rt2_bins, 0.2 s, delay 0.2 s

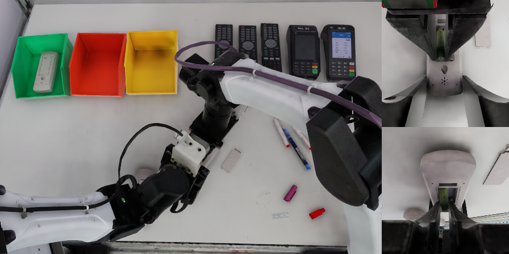R 242 11 33, -18 13 -98, -57 -82 0, 11. L 202 34 19, 68 -47 -57, -57 -82 -1, 49. Camera 1 3 703, 42 4 -91, 2 -100 -4

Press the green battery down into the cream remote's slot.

0 127 126 141 130 124 126 176 128 128 128 128 128 128 165
